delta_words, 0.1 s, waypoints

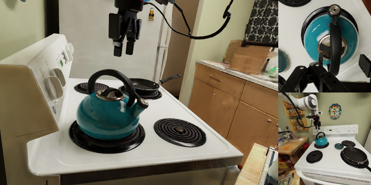R -34 73 536, 1 100 0, -40 0 -92, 66. Camera 370, 4 33 94, 99 -13 0

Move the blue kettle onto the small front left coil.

R left 22 down 40 away 9 tipaway 0 open 1
